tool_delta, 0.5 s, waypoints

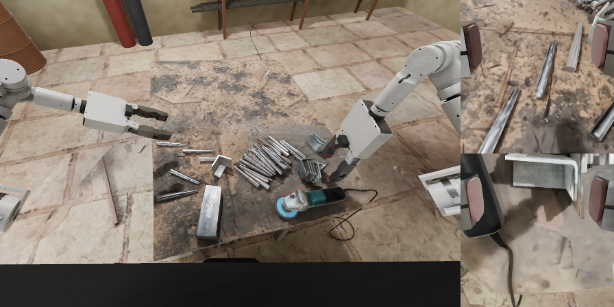R 407 694 439, -9 100 -1, 5 2 100, 101. L -273 615 592, 78 57 24, 29 1 -96, 102. Base. Camera 812, 0 81 59, 100 0 0

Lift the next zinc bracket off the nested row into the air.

R494498526501497499501 L500500500500500500500 B500500500
